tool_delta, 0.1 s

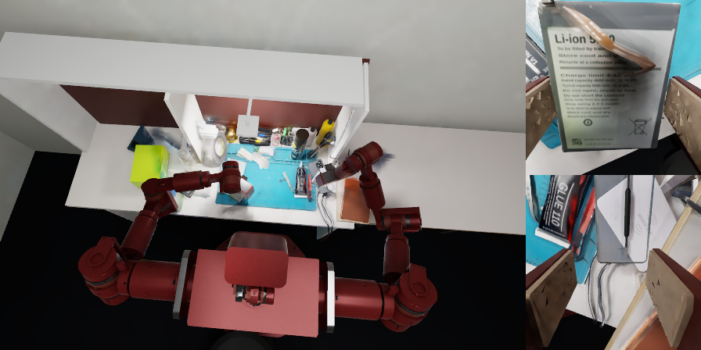R 277 1103 368, -5 99 14, 94 0 35, 40. L -93 1200 346, 4 100 -3, 82 -5 -57, 62. Camera 1263, 1 94 33, 100 -1 0

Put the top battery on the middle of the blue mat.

R499500502500500500500 L541539523503505498488
